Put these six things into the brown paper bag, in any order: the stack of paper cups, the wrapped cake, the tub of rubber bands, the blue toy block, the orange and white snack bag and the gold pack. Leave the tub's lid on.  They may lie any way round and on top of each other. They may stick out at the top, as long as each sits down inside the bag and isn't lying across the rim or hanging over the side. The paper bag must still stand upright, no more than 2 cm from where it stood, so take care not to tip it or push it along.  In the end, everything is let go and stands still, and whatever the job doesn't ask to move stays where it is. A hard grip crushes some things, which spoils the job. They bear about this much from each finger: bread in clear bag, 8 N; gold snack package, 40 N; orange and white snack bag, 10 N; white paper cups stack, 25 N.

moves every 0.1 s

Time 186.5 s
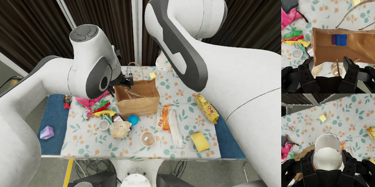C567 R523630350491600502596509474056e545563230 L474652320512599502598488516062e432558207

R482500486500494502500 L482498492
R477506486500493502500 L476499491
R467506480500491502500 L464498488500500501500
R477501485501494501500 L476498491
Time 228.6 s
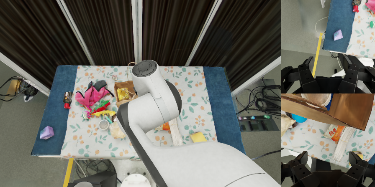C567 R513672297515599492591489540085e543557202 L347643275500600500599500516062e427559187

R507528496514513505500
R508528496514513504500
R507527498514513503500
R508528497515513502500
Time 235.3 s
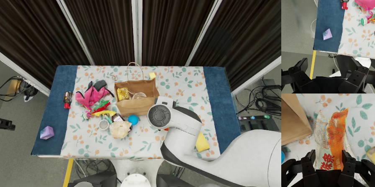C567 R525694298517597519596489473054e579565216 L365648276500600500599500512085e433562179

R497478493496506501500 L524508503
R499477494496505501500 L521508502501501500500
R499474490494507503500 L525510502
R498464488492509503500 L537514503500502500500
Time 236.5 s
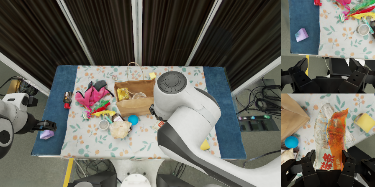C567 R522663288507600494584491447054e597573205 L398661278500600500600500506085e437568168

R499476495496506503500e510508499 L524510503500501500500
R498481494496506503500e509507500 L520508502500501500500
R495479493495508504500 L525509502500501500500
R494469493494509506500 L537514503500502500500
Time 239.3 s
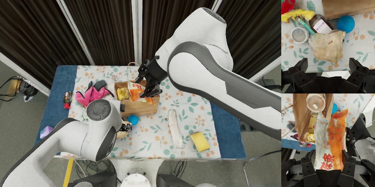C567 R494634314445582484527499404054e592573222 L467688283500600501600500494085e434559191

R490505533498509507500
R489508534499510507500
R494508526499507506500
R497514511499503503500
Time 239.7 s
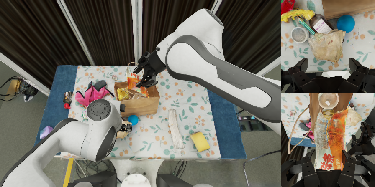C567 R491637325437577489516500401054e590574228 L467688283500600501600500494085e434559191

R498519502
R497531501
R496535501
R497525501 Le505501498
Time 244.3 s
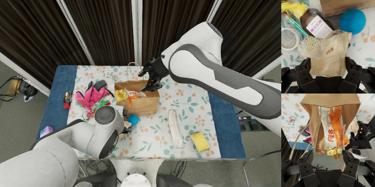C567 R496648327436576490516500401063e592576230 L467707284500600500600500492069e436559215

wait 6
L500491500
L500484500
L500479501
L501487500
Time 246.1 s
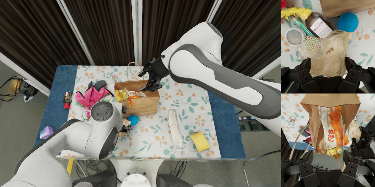C567 R496648327436576490516500401063e592576229 L467696284500600500600500491069e436558201

L500497500
hold
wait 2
R515499496 L506488500497503500500
R529499493 L511477500495507500500
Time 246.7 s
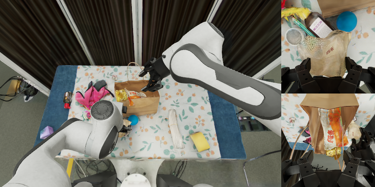C567 R497648326436576490516499401063e592576229 L467696283500600499599500489069e436558200

R540498491 L515468500493509501500
R523499493 L508480500496506501500
R520499493 L506484499496506501500
R524499492 L508480500495508501500
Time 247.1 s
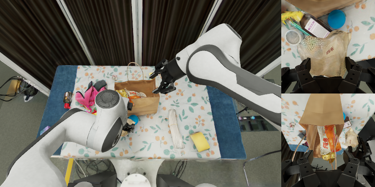C567 R510647323437577489516499401063e597577222 L472685283498600490597499477069e435559196

R538498491 L513470501493510502500
R525498493 L508479502496506502500
R520500494 L506484500496506502500
R523500493 L508482499495508502500
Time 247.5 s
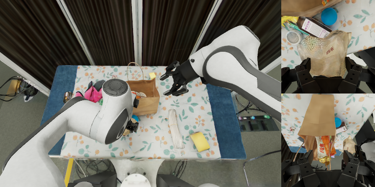C567 R521647321436576489516499401063e601578216 L476677283495599484594500466069e435558197

R538498491 L514470501493510503500
R526497493 L508479502496506502500
R520498494 L506484501496506503500
R523500494 L508482499495508503500
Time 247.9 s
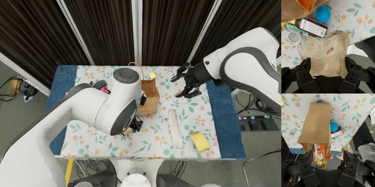C567 R532646318436576489516499401063e604580210 L480668283489597478589500455069e435558199

R537499491 L514470501493510504500
R526498493 L509480502496506502500
R520498494 L506485501496506503500
R523499495 L508482500496509504500
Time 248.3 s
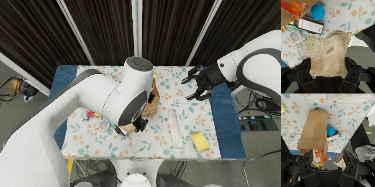C567 R543646316436576489516499401063e606581205 L484660282483595473584499445069e435558204

R537498492 L514470501494511505500
R526498493e501501489 L509479503497506503500
R521499494e501500492 L506484502496505503500
R524500495 L508482501496508504500
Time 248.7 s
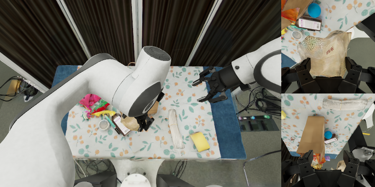C567 R554645313436576490516500401063e607582201 L488651283475592470577499436069e436558209

R537498492 L514471501495511505500
R526499493 L509480503497506504500
R520500494 L506485504497505504500
R524501495 L508484505496508504500
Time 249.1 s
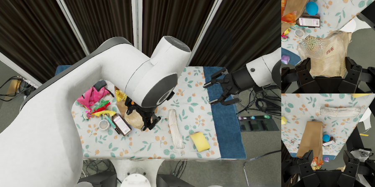C567 R565645311436576490516500401063e608583198 L492643283467589468569499427069e437559216

R538499492 L514475506496511506500
R526498494 L509482504498506504500
R506500498 L503495518497507504500
R494502502 L500502531496510506500
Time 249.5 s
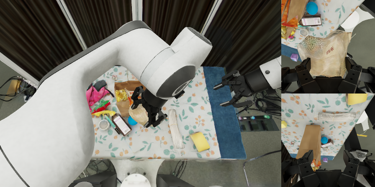C567 R573644309436576489516500401063e609584196 L494638287457585469559500419069e439562226

R498501501 L504500533496510506500
L506498532496509506500
L501494532497511507500
L501495530498510507500
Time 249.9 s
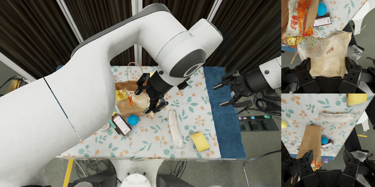C567 R574644309436576490516500401063e609584196 L496638300445579472546500411069e445570244

L503499533497510506500
L501498535497511507500
L502495532498510507500
L503498531498510507500
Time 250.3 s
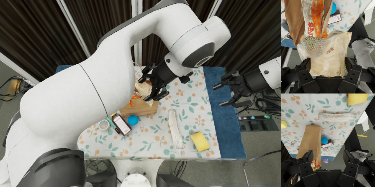C567 R574644309436576490516500401063e609584196 L497638312436573477534499406069e451579254

L501497534499511507500
L501495532499509506500
L502505526499507505500
L500514523499507505500
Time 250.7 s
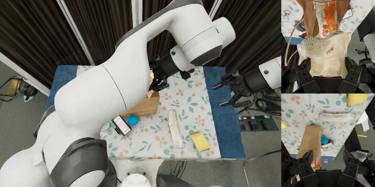C567 R573644309436576490516500401063e609584196 L497640324426566486519500402069e460588259

L499522515500505504500
L500526507
L499524501
L499520500
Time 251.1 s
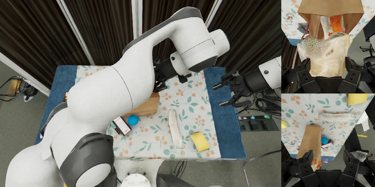C567 R573644309436576490516500401063e609584196 L497648327424564488515500401069e461592261

L500520500
L501517500
L501516500
L502517500
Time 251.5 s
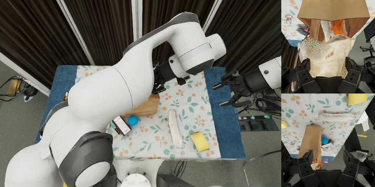C567 R573644309436576490516500401063e609584196 L497652327423563488515500401069e461592261

L503518500
L504518500
L503521500
L504523501
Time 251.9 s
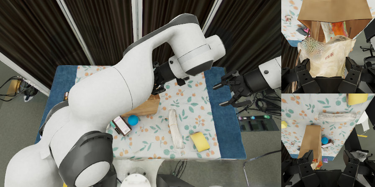C567 R573644309436576490516500401063e609584196 L496653327423563488515500401069e461592262

L504524501
L504523501
L504523501501498498500
L504523501501498498516
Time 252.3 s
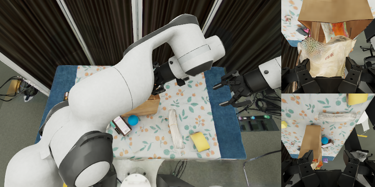C567 R573644309436576490516500401063e609584196 L496654327423563488515500401071e460592262

L504523501501498497516
L503519501500499498512
L498499501
L500492501
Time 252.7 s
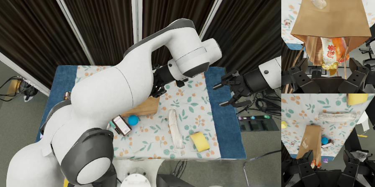C567 R573644309436576490516500401063e609584196 L497659327425564487517500401085e460593263

hold
L500507500
L500503502
L500497501
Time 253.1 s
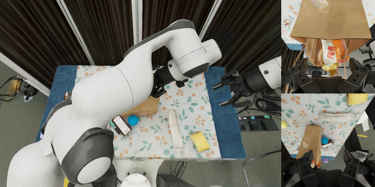C567 R573644309436576490516500401063e609584196 L497659327425564487517500401085e460593263

L500498500
hold
hold
hold
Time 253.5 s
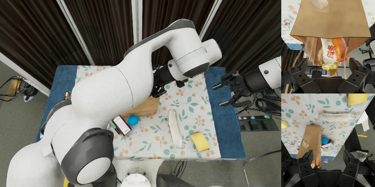C567 R573644309436576490516500401063e609584196 L497659327424564487516500401085e461593263

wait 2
L508487501
L515474502
L511465501
L501468499500501500500
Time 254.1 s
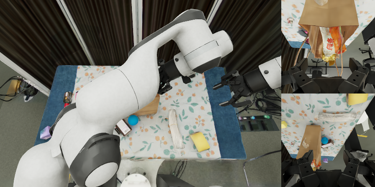C567 R573644309436576490516500401063e609584196 L501649327425565488516500401085e463594261

L480483498500501499500
L467492495500500498500
L461499491500500497500
L474500494
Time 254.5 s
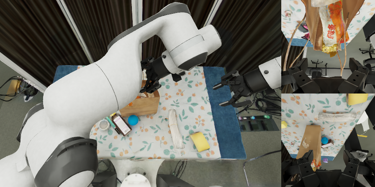C567 R573644309436576490516500401063e609584196 L491645326426566488516500401085e454584258

L477499493501501498500
L474498492
L462498491500500497500
L473497495
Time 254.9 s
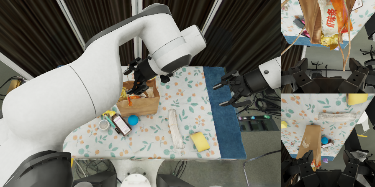C567 R573644309436576490516500401063e609584196 L479644324428568488516500401085e446574251

L477498494
L475499492500501499500
L463498491501500497500
L472497494501500497500
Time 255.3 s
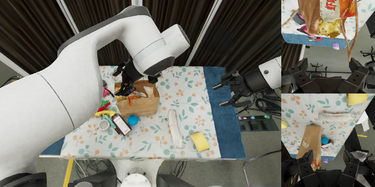C567 R573644309436576490516500401063e609584196 L466642322430571489517501401085e439567241

L476498493500501498500
L475500492500501498500
L462498492
L472496495
